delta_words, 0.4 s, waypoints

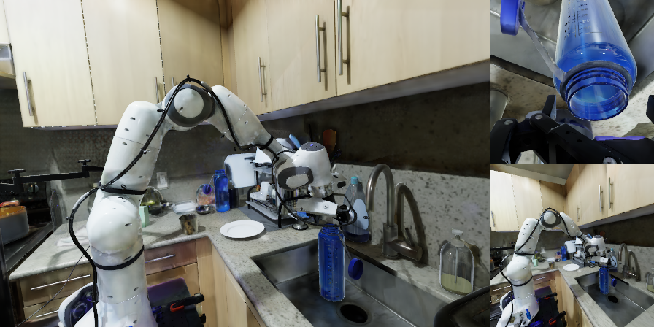R 295 355 863, 25 91 34, -79 -1 62, 85. Camera 632, -1 11 99, 100 6 0

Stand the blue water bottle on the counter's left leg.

R right 3 down 6 away 3 tipaway 0 close 11
